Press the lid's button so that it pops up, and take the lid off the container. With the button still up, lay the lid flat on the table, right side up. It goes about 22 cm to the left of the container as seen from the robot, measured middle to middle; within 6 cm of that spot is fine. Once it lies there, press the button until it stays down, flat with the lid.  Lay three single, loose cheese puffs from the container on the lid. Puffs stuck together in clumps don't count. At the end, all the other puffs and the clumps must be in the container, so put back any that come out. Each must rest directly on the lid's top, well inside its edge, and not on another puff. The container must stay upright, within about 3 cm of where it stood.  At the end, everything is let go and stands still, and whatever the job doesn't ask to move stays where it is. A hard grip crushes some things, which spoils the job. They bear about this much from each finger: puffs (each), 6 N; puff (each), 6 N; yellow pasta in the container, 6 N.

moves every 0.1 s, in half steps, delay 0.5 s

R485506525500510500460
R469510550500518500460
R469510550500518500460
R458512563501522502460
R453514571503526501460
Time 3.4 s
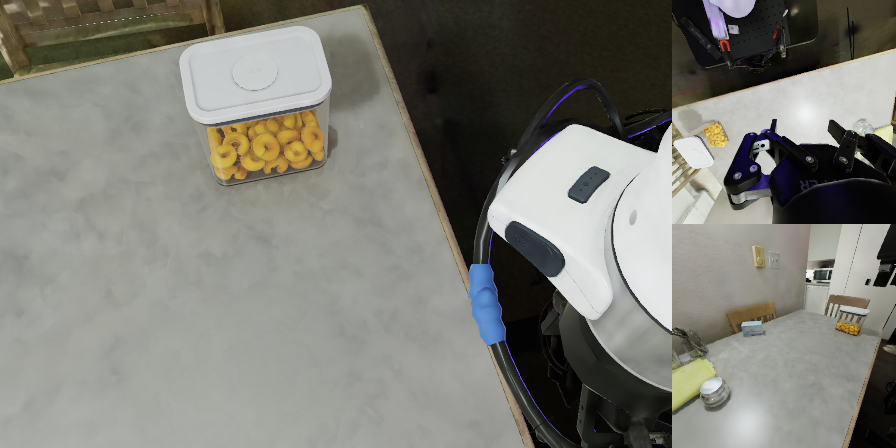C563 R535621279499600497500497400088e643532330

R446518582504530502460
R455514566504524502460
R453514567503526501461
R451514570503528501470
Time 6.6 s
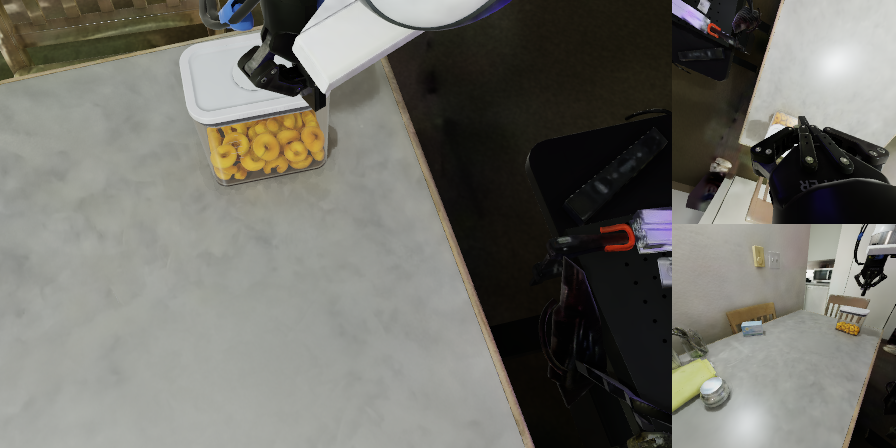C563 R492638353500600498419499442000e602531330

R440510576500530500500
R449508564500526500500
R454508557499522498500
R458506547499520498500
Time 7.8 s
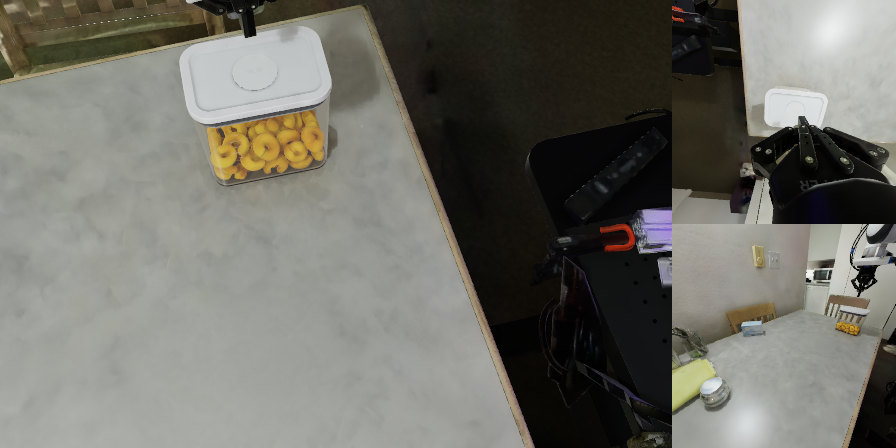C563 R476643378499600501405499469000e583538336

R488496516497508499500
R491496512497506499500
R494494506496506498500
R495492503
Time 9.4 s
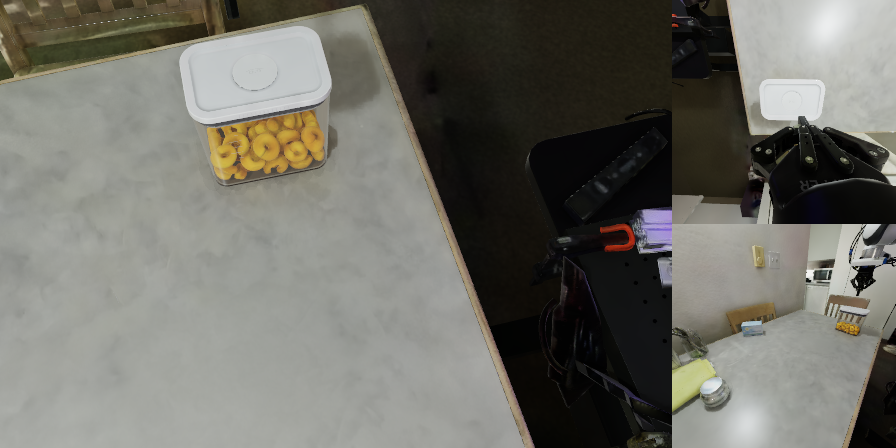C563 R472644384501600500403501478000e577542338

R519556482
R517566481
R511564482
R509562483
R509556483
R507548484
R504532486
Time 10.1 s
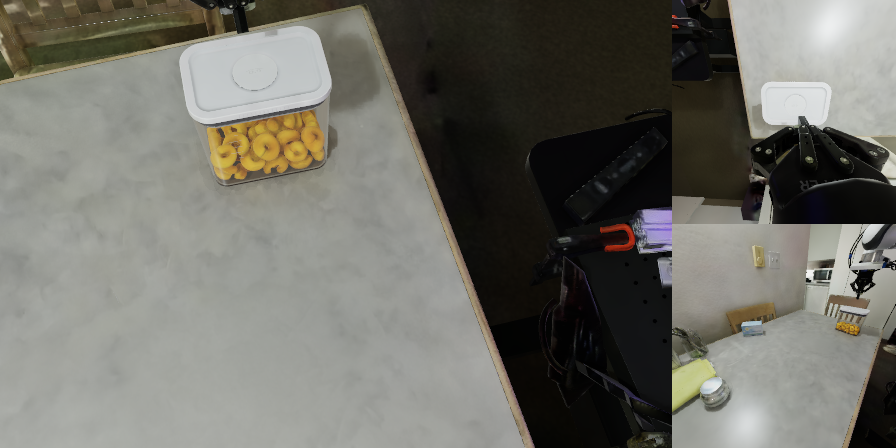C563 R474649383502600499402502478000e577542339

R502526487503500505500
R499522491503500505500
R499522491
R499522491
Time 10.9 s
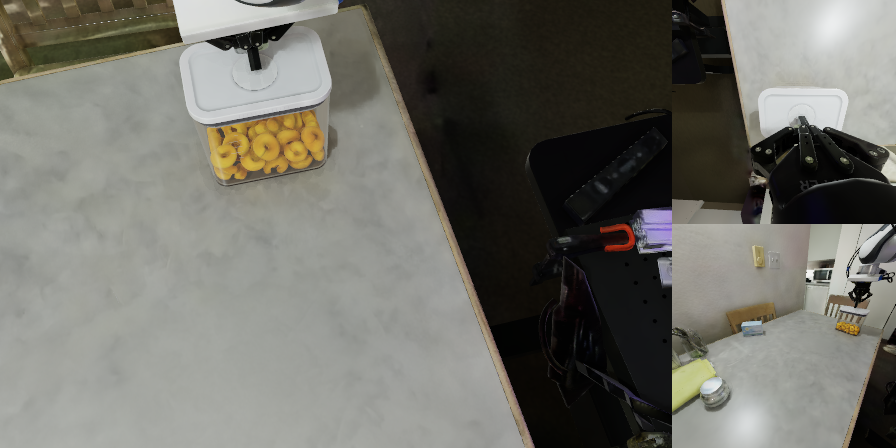C563 R476661381502600499402502478000e574544339

R501518490
R501518490
R501518490
R501518490
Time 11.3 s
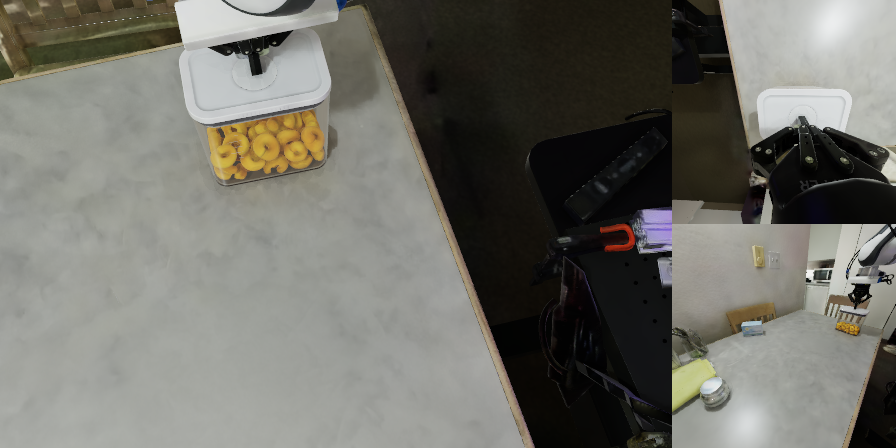C563 R476663381502600499402502479000e574545339

R501518490
R503516489
R503512489
R504508491
R504508491
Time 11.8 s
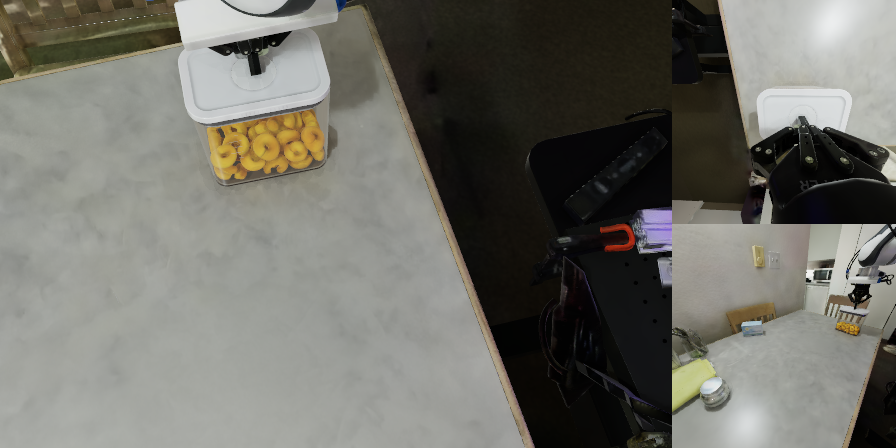C563 R476663381502600500402502479000e574545339

R504508491
R504508491
R504508491
R504508491
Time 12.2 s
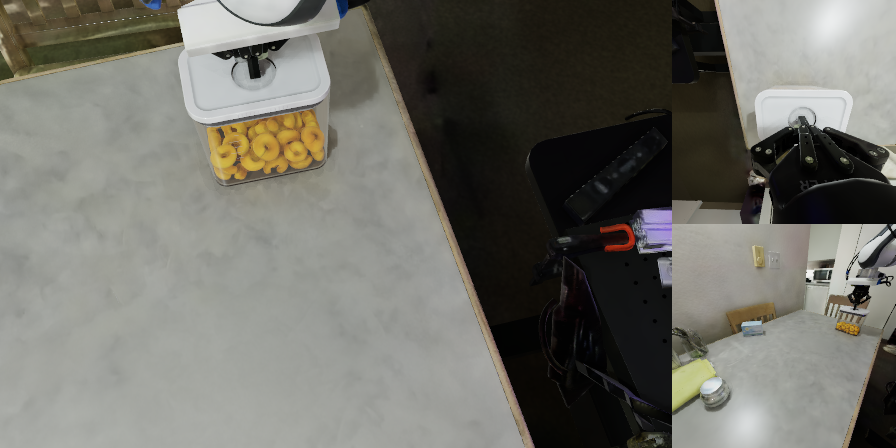C563 R476665381500600500402500478000e574545339

R504508491
R504508491
R504508491
R504508491
R504478491
R504448491
R504448491
R508452493
R510464497
R511474498
R512480500500500496540
R512482500500500496540
R508482502501500497540
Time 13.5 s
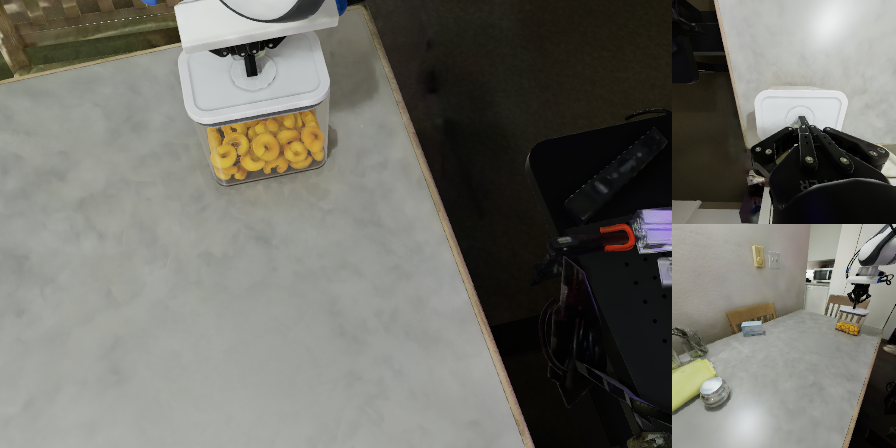C563 R475662380499600500402499478000e575544338

R505484504502500499540
R503486505502498499540
R503490505502498499534
R500494504500500500525
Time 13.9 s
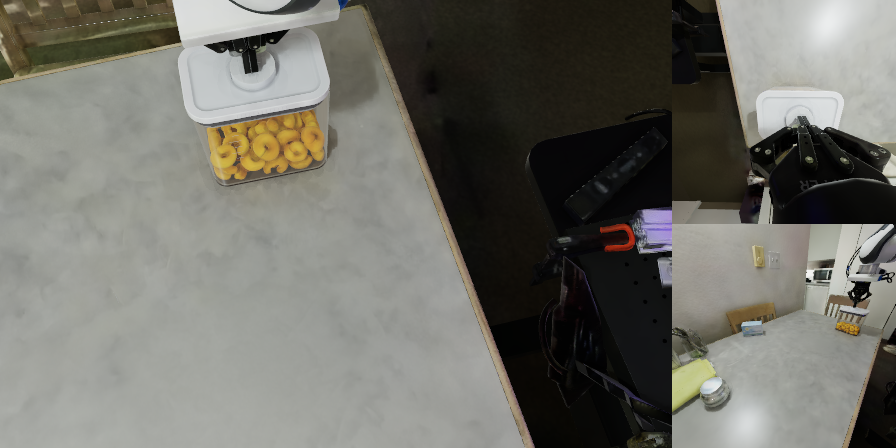C563 R475660380500600500402500478007e576543338

R500498504500500500517
R499502503500500500508
hold
hold
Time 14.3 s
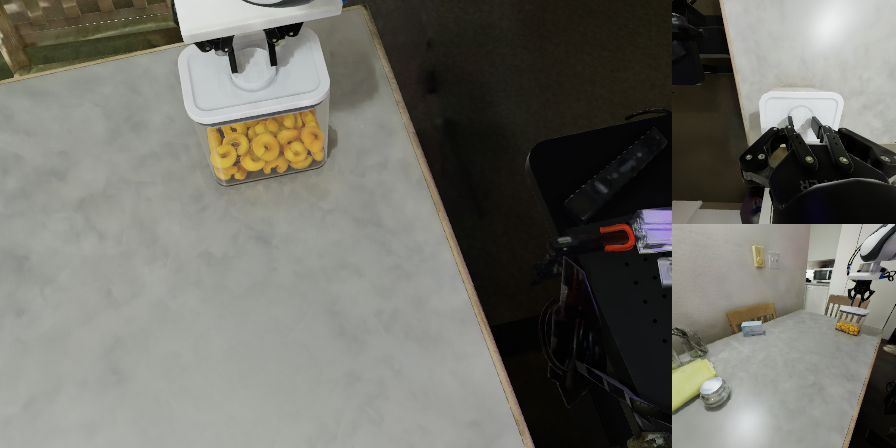C563 R476658379500600500402500478042e576543338

hold
hold
hold
hold
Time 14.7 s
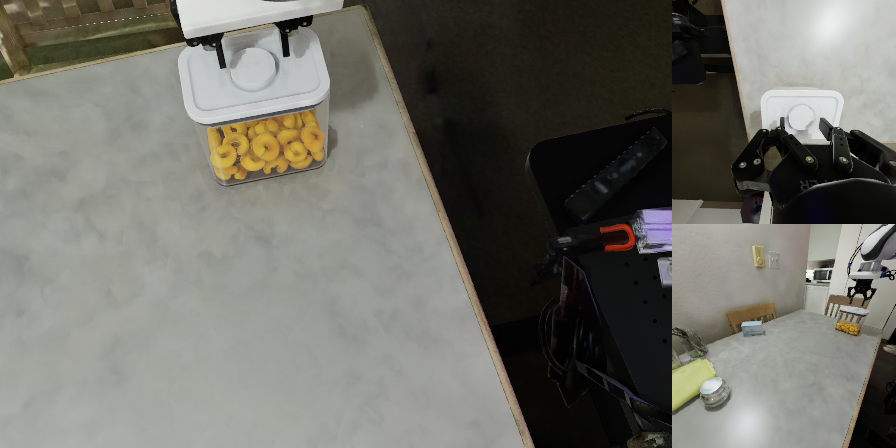C563 R476658380500600500402500478063e577542338

hold
R498510501
R498516501
R498522501
R498526501
R496528500
R494528501
R492522502
R491514501
R491510501
R491506501
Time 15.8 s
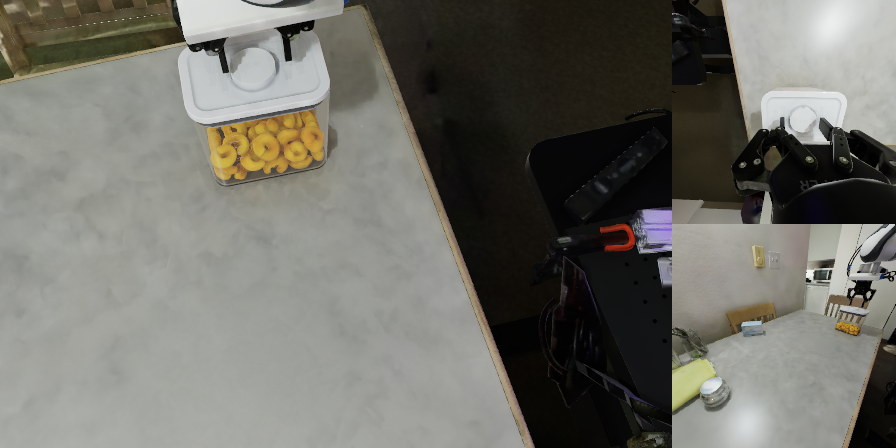C563 R477660380502600500402502478063e576543338

R491506501
R491506501
R493506500
R496506498
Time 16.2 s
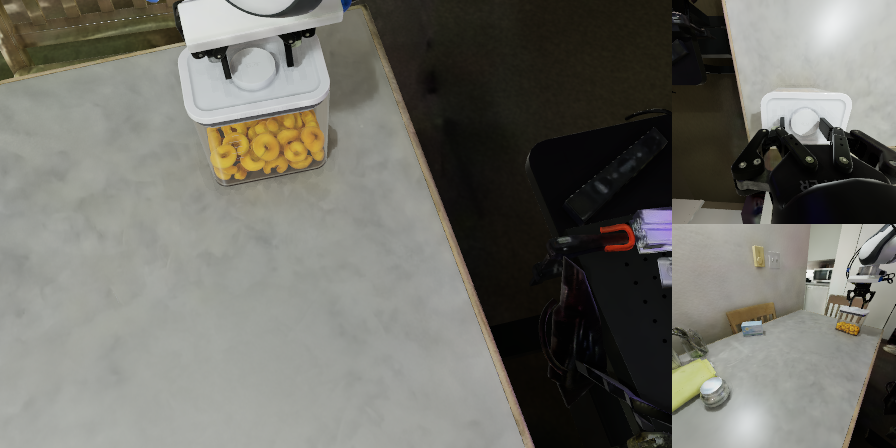C563 R477662380503600500402502478063e575544338

R500504496
R500502496
hold
hold
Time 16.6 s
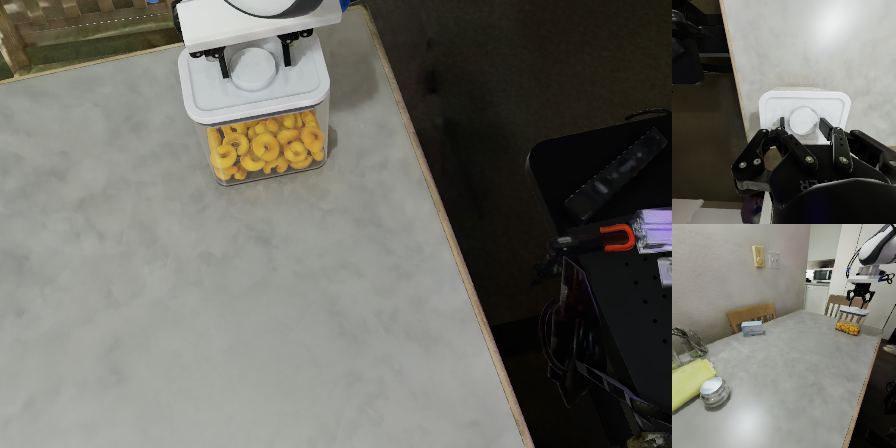C563 R476662380501600500402501478063e575544338

hold
hold
R502498499500500500460
R502498499500500500460
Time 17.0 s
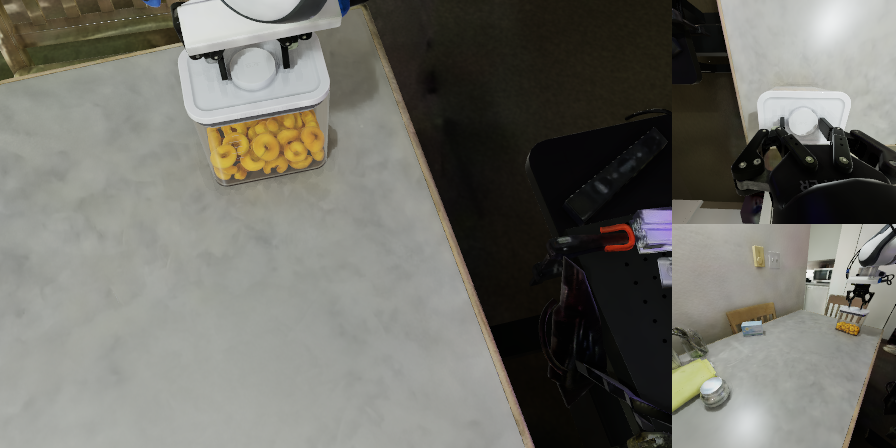C563 R476663380501600500402501478063e574544338

R502498499500500500460
R502498499500500500460
R503498501500500500460
R503498501500500500460
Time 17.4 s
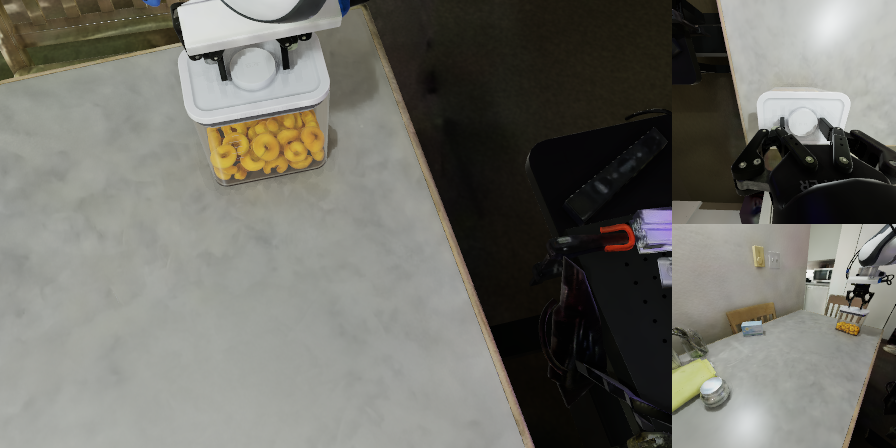C563 R476663380500600500402500478062e574544338

R502498499500500500460
hold
hold
hold
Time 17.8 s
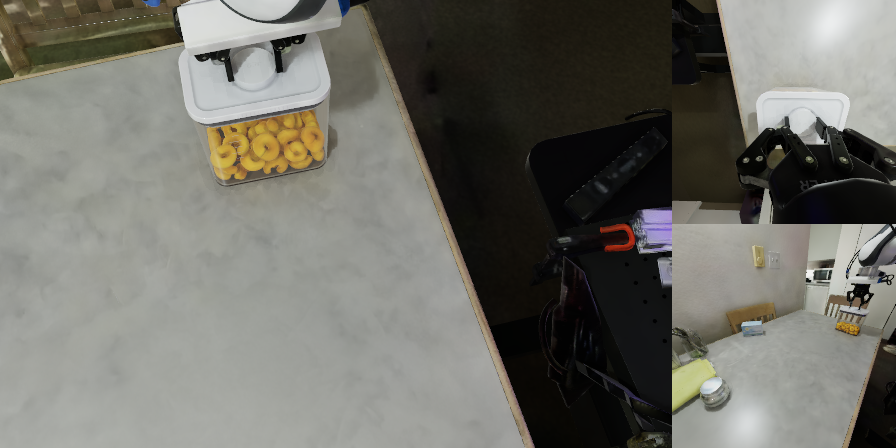C563 R476663380500600500402500478049e575544338

hold
R503474501
R503450501
R503408501
R504374500
R510384473
R517408449
R523440429
R528470412504502495490
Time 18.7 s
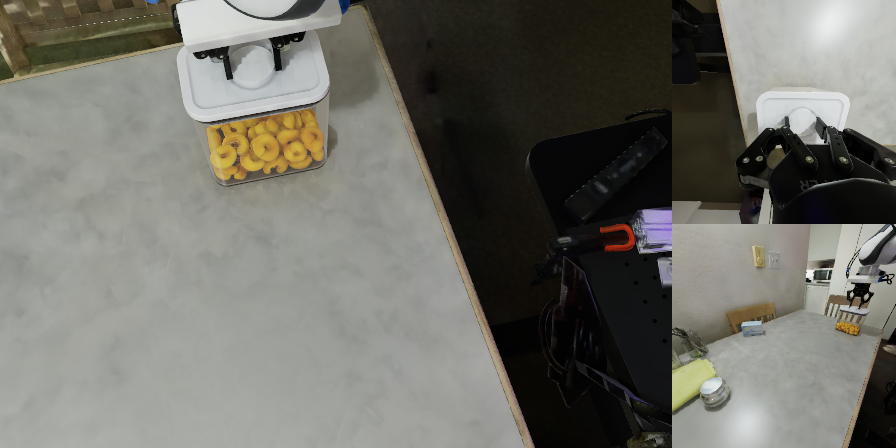C563 R476661380500600500402500478049e576543338

R534486407504502495490
R536492407504504495490
R529492435505504497490
R527490438504504500490
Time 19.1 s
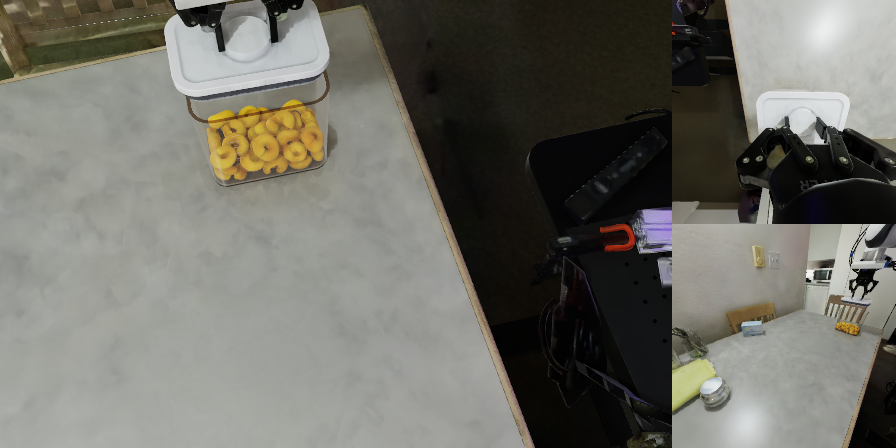C563 R476646375498600498403498477049e583539336

R523490436504504500490
R524490426505504501490
R518490439505504501490
R518498436505504501490
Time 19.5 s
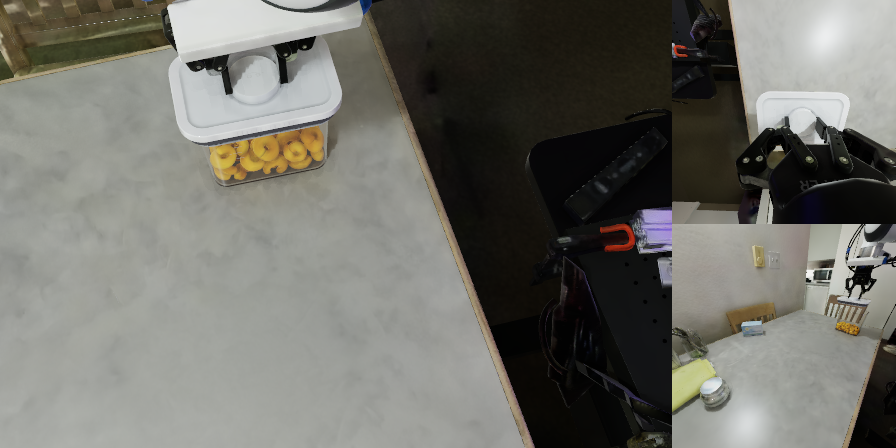C563 R480645359500600498403500476049e588536332

R520506435505506501490
R521512428505506501490
R515510443505504501490
R513526451505504501490
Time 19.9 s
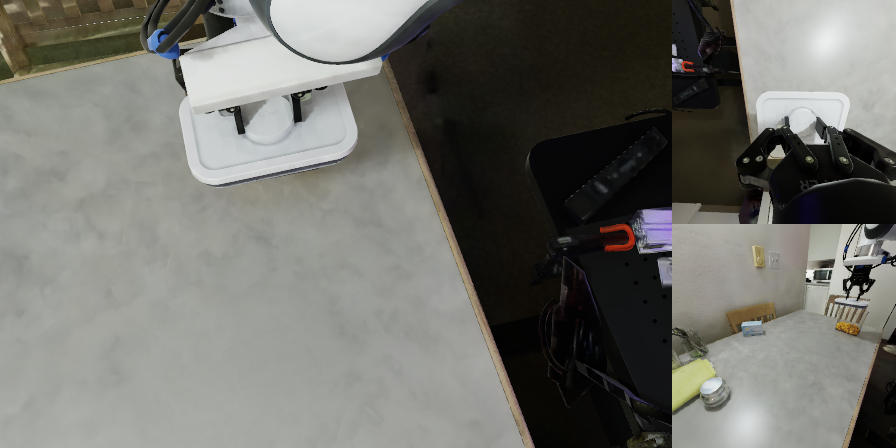C563 R483645349501600497403500476049e592534330

R512540456505504501490
R512558456505504501490
R507546468505504501490
R500560479505504501490
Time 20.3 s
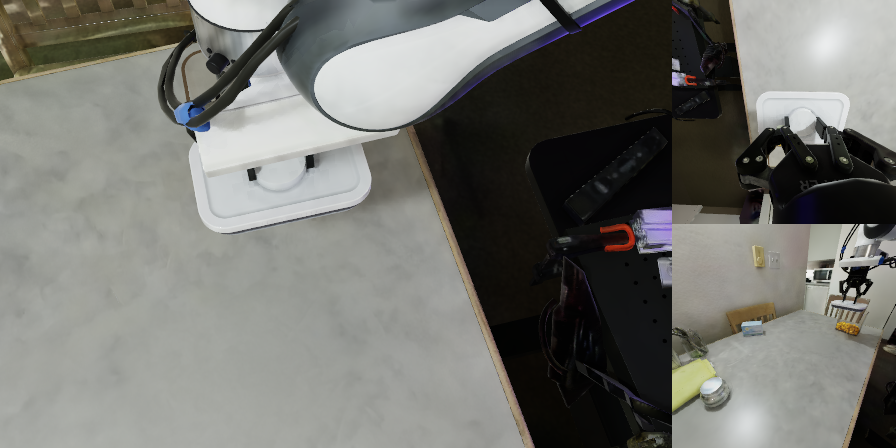C563 R486647338501600498403500476049e594533328

R492572491505504501490
R488588495505504501490
R487574498504504500490
R486578499
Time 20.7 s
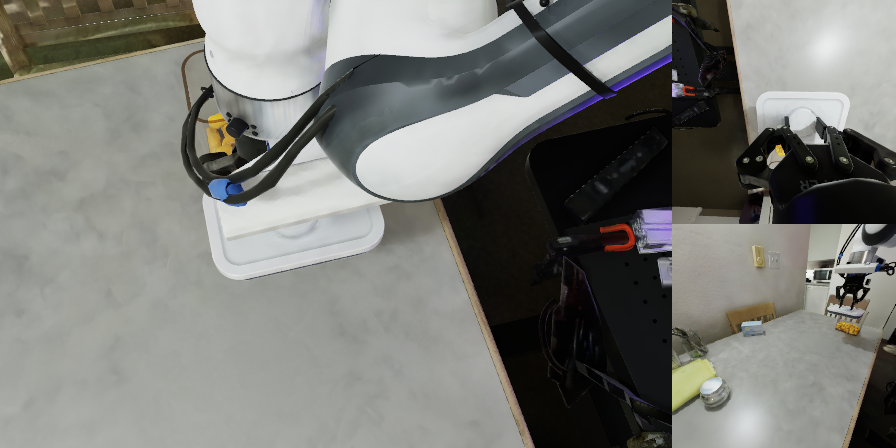C563 R489653329501600498403500476049e595533327

R482582501
R483590503
R485576502
R484576500
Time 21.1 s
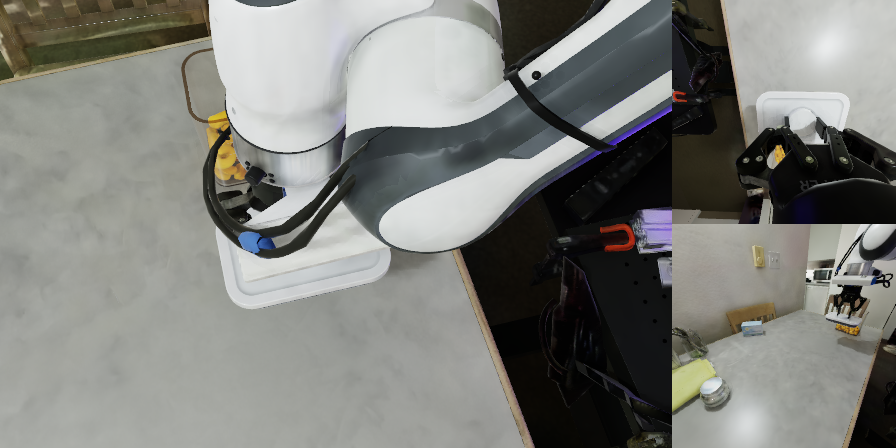C563 R490663327500600498403500476049e591534326

R483570498
R483568498
R483562498
R483552498
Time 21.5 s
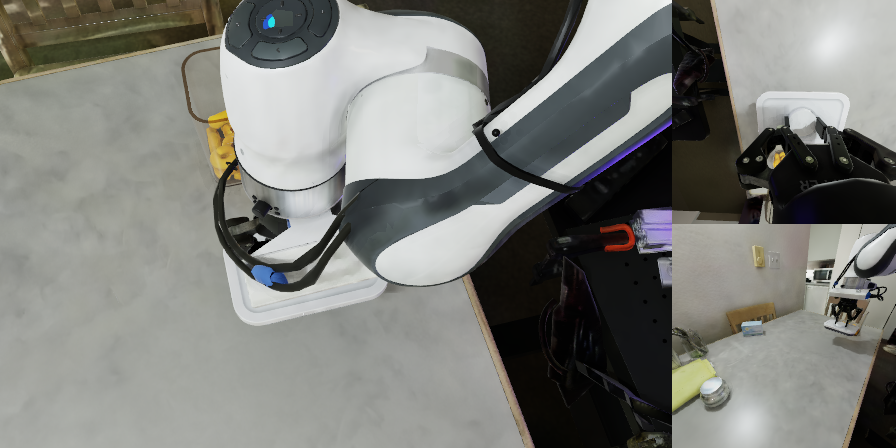C563 R491674327501600499403500476049e584537325

R483542498
R480534498
R480528498
R478526499
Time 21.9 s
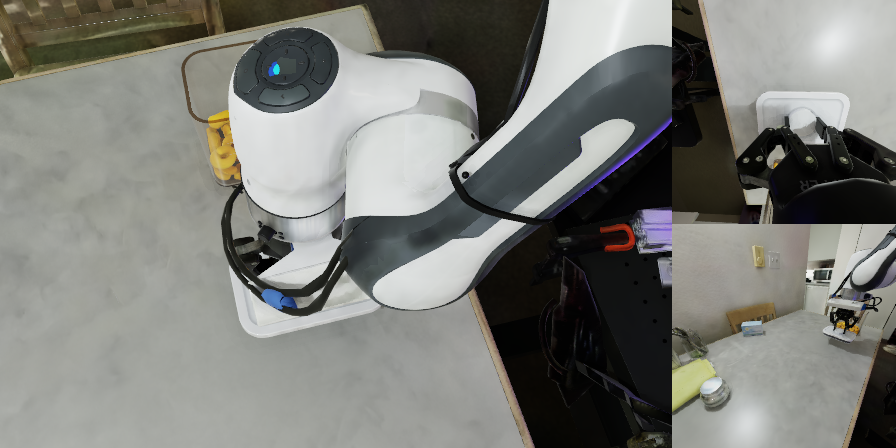C563 R491685327501600500403501476049e578541325

R478526499
R478526499
R477526497
R477520497
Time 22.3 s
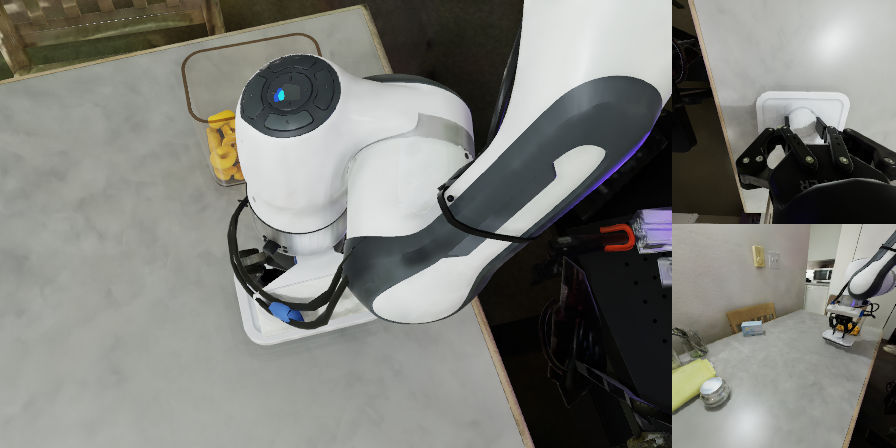C563 R491691327501600500403501476049e574544325

R476514498
R477508500
R477506500
R478506499
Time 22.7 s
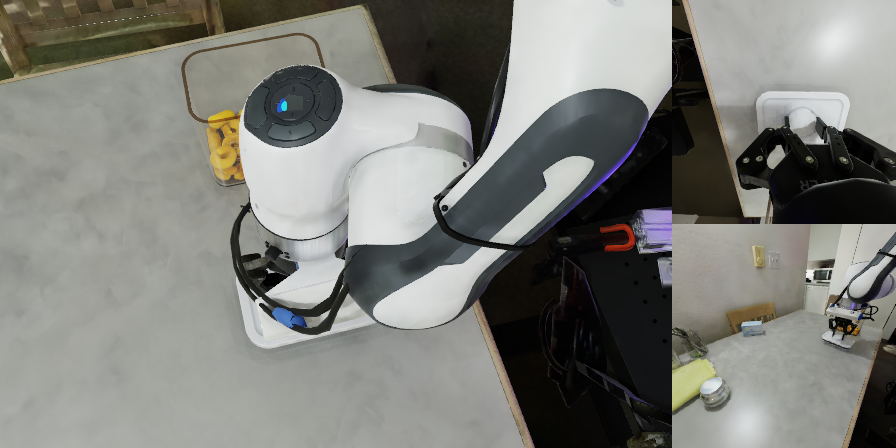C563 R491694327501600500403501476049e572545325

R478506499
R481506499
R488506500
R496504500
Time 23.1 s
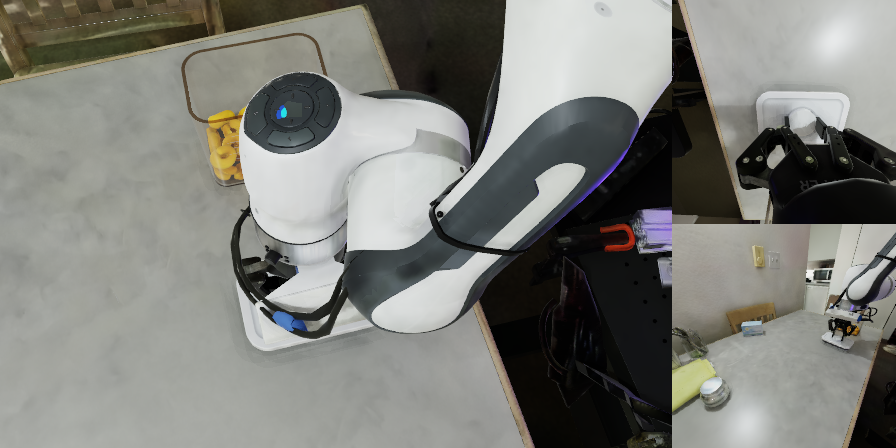C563 R491695327501600500403501476049e571546325

hold
hold
hold
hold
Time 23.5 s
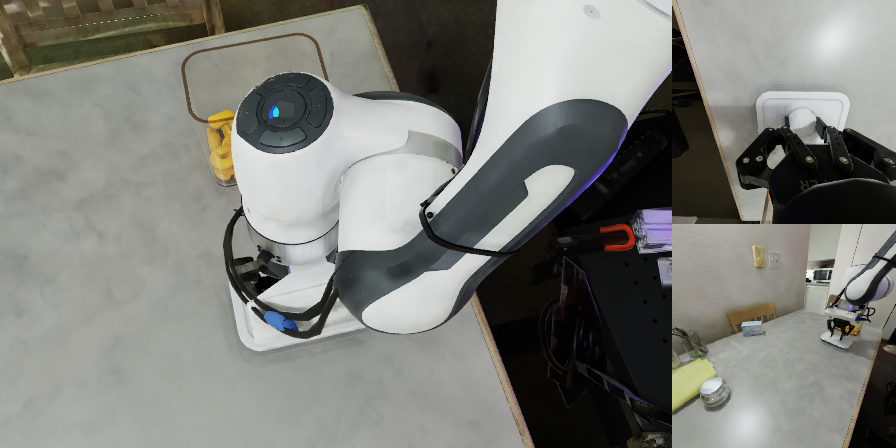C563 R489695327500600500403500477049e570546324

hold
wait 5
R503500501500500500514
R503500501500500500510
R503500501500500500510
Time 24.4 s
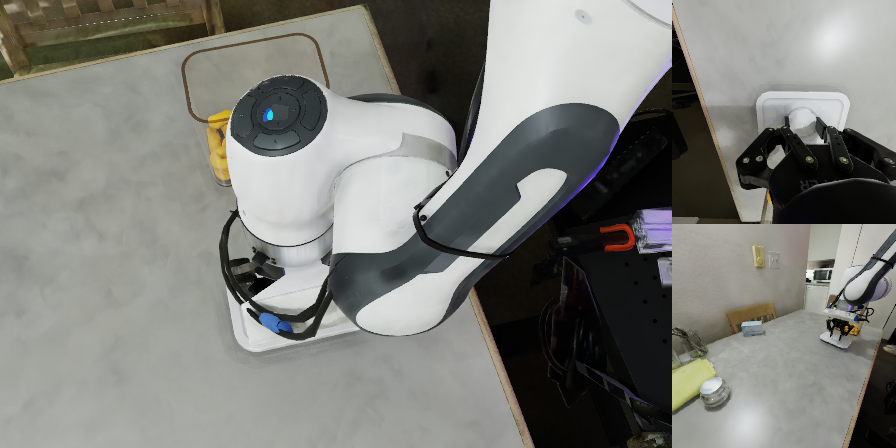C563 R488696326500600500403500478049e569547324

hold
hold
hold
hold
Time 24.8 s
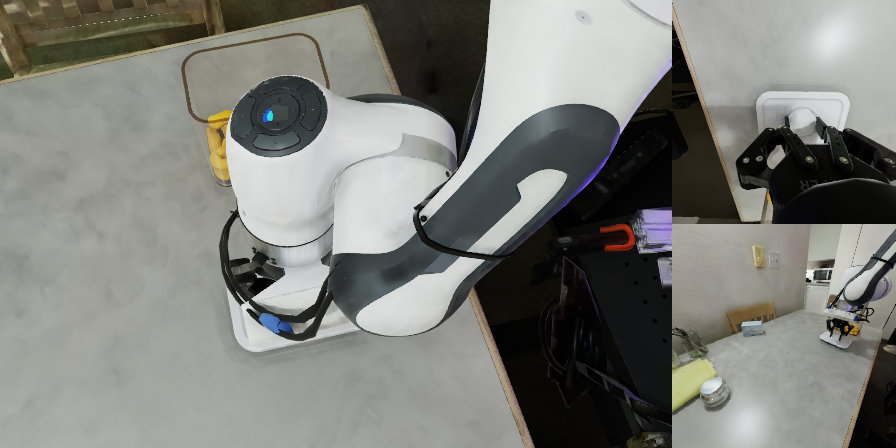C563 R488696326500600500403500478052e569547324

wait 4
R500478500
R500456500
R500456500
R503462501
R507474500
R509486499
R509490499501500497460
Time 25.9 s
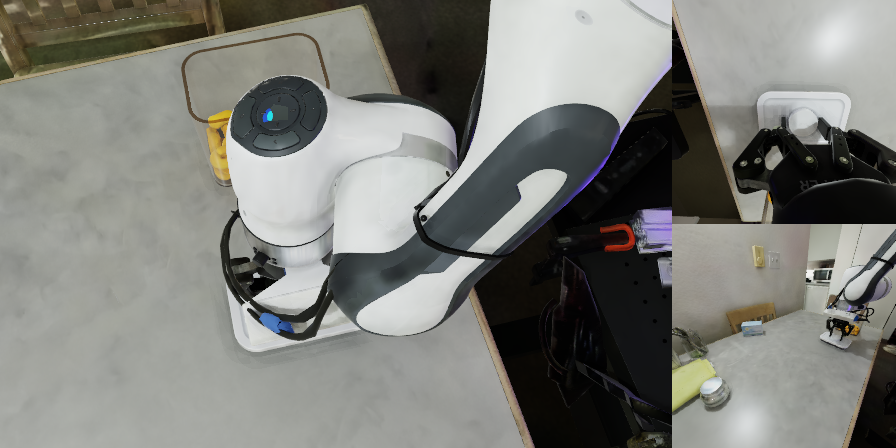C563 R488695327500600500402500478059e570546324

R509492499501500497460
R505490501500500500460
R503492501500500500460
R503494501500500500463
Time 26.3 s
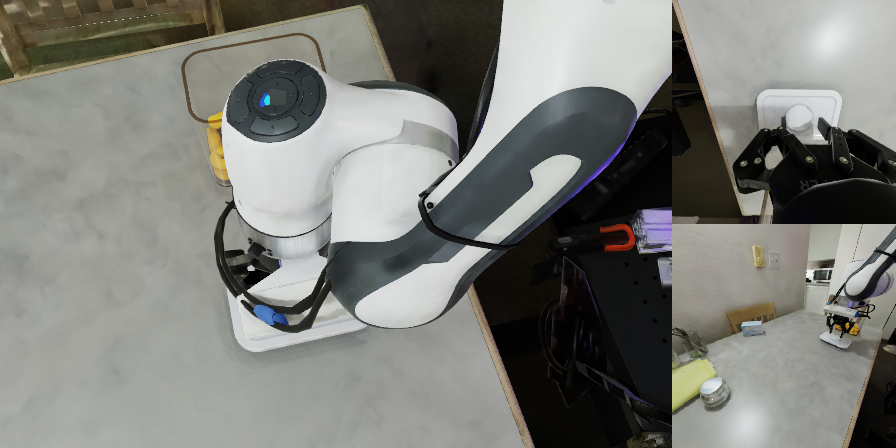C563 R487691327499600500402499478059e572545324

R503498501500500500472
R501500502500500500481
R498502501500500500490
hold
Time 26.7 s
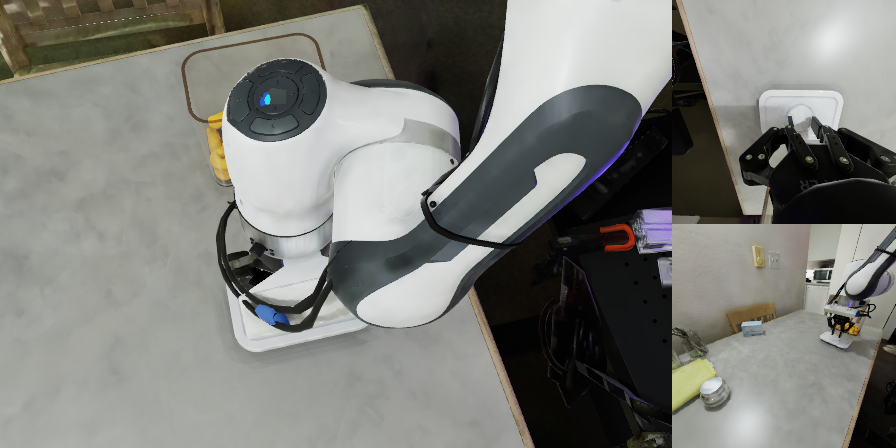C563 R488691326500600500402500478033e572544324

hold
hold
hold
hold
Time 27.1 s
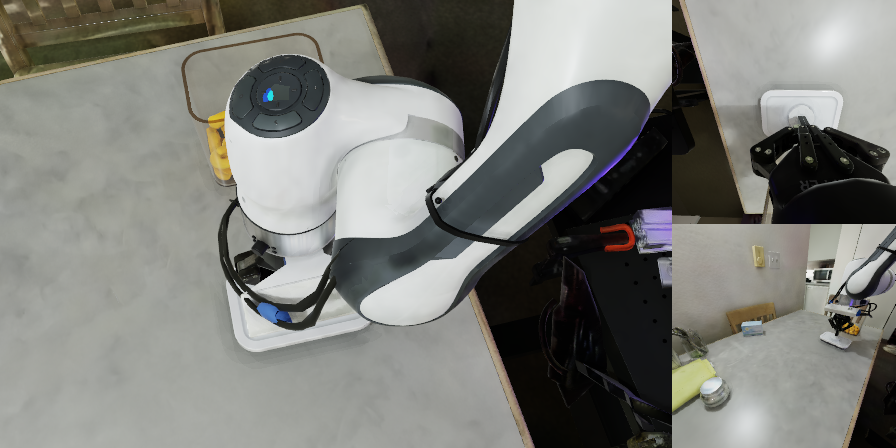C563 R489690326500600500402500478001e573544324

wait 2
R498514501
R498522501
R498530501
R497534502
R494530501
R491524501
R488516500
R488514500
R488514500
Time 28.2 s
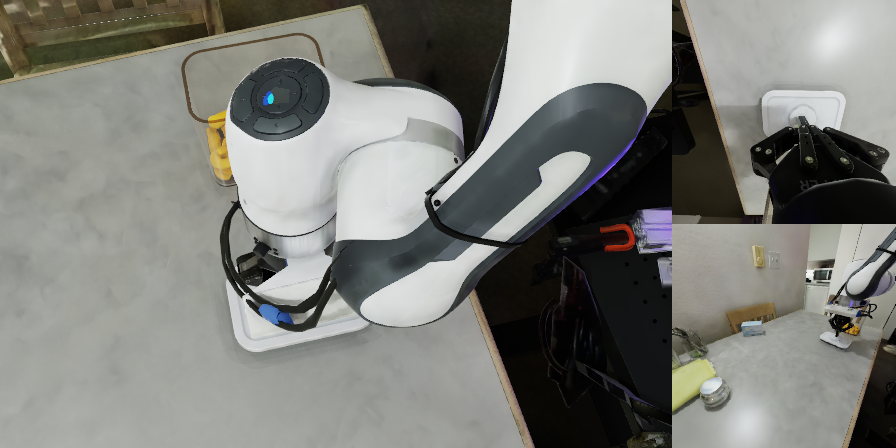C563 R490692327501600500402501478000e572544324

R488514500
R490514499
R493514500
R495514499
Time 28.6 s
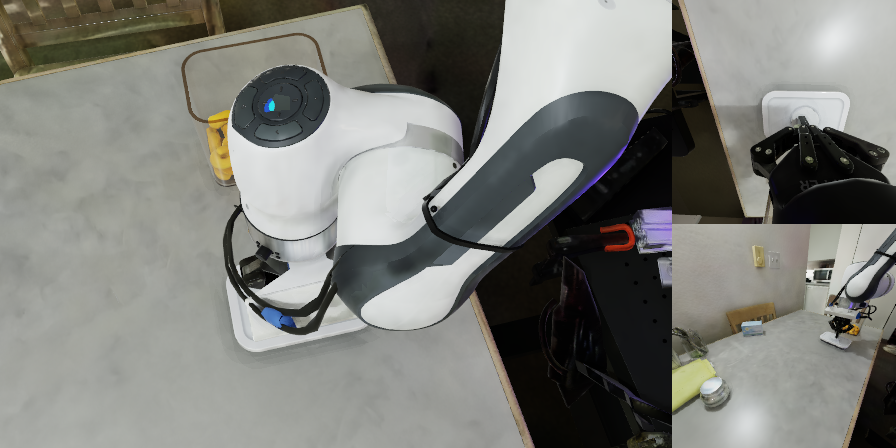C563 R490693327502600500402501478000e572545324

R497518499
R497520499
R497520499
R497520499
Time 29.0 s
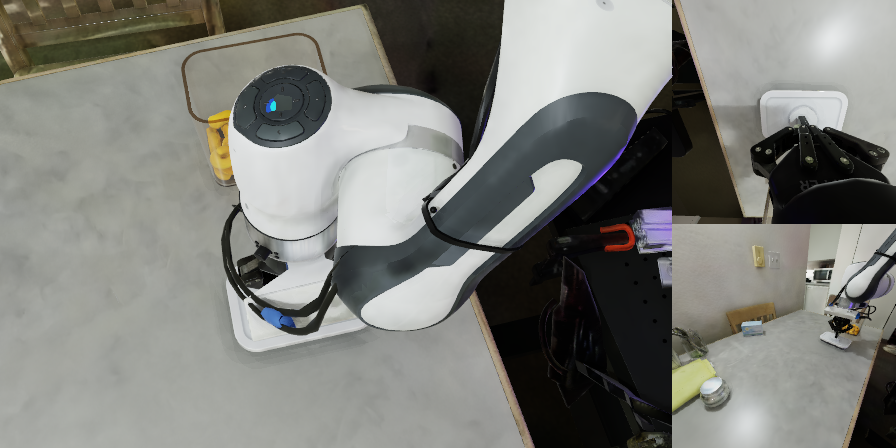C563 R489693327500600500402500478000e571545324

R499518498
R499516498
R499510498
R499506498
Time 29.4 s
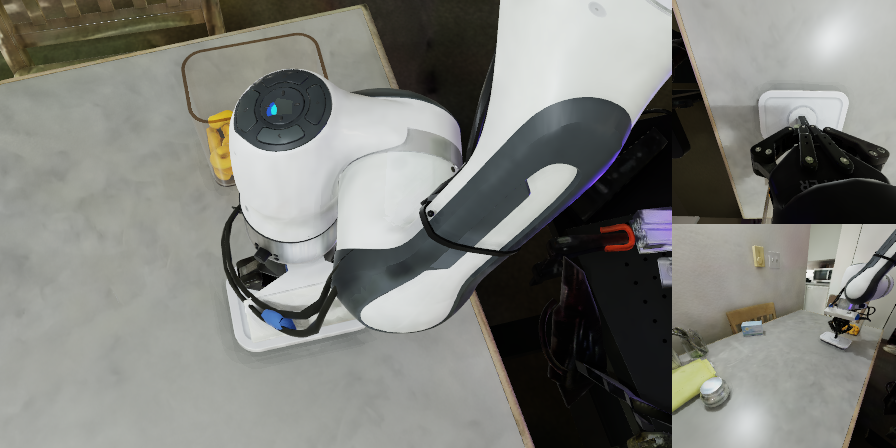C563 R489694327500600500402500478000e570546324

hold
hold
R499472498
R499444498
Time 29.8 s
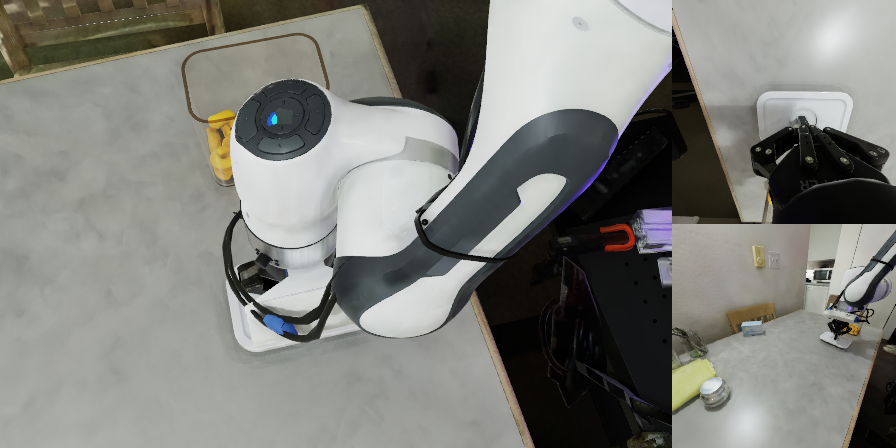C563 R489697327500600500403500478000e569547324

R499398498
R506356499
R510324506
R517354506
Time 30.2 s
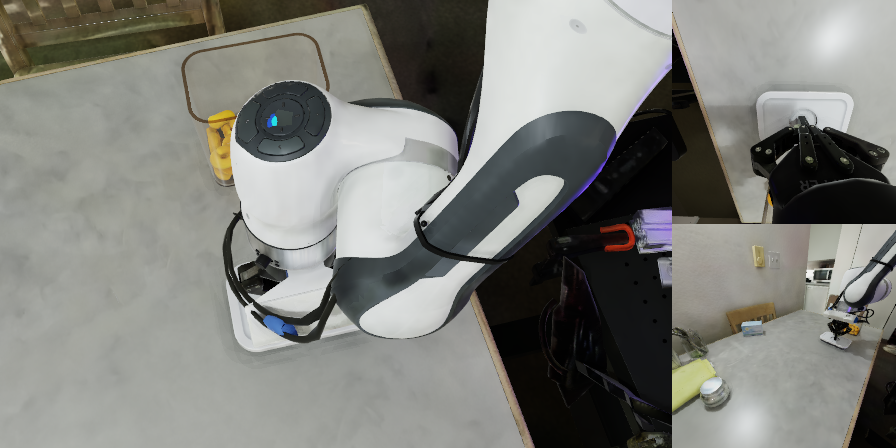C563 R489697327500600500403500478000e569547324

R523352512
R519366540500498496537
R512368569496498493537
R505394592492496493534
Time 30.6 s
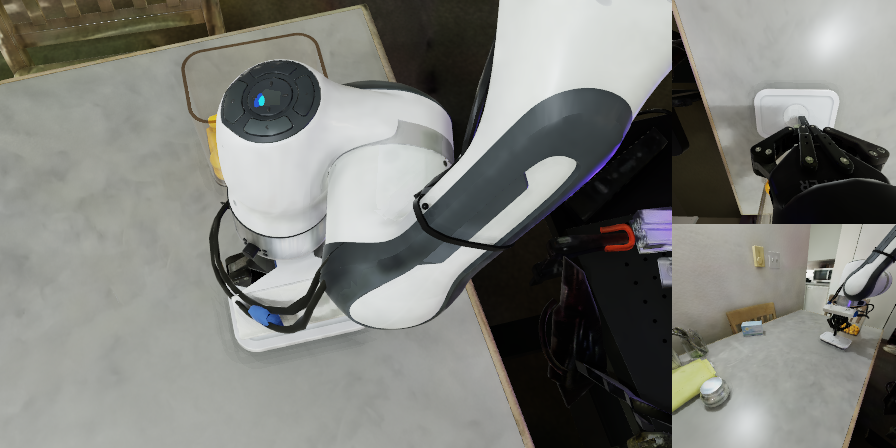C563 R486688326499600500402499478000e573544324

R499422602489496493525
R496450597484496493517
R500468560487496494508
R494480557487494494500
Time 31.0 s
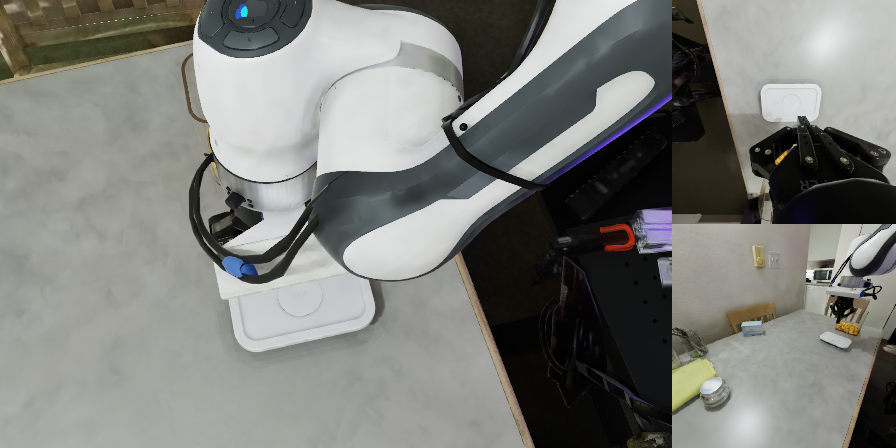C563 R485670329499600499402499479008e583538326

R489486557487494494500
R484488572487494494500
R487488558488494495500
R485486562487494494500
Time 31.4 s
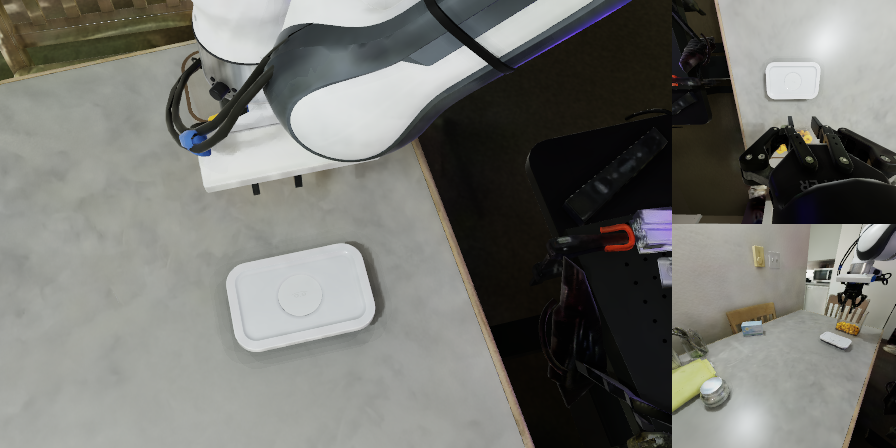C563 R483660345500600495402499480037e586537330

R484486565485494495500
R482484568485494495500
R485482557488496495500
R487482549488496495500
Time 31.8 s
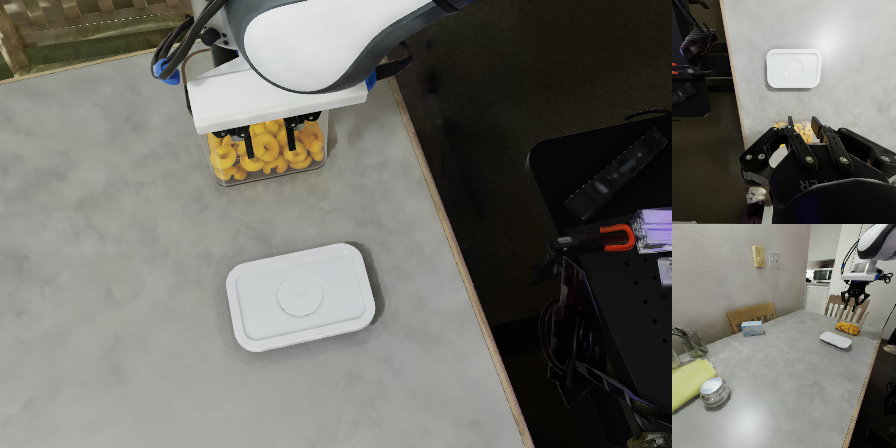C563 R481660355502600491402500479037e582539333

R488482539488494495500
R489480532489494497500
R489478529489494497500
R492478523491496496500
